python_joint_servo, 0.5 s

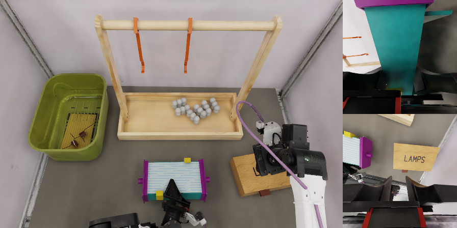R joints -6 78 89 -76 -8 -20, 271 -322 251, 40 11 -91, 27 -96 1, 43. L joints -77 118 35 68 -57 76, 240 -15 79, 93 -33 -15, -16 2 -99, 64. Camera 4 -2 1050, 50 0 -86, 1 -100 1
right.servo_j([-0.103, 1.359, 1.551, -1.330, -0.143, -0.348])
right.gripper.move(0.043)
left.servo_j([-1.341, 2.062, 0.614, 1.182, -0.996, 1.319])
left.gripper.move(0.064)

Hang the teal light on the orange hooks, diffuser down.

right.gripper.move(0.044)
left.servo_j([-1.344, 1.943, 0.620, 1.048, -0.997, 1.316])
left.gripper.move(0.023)
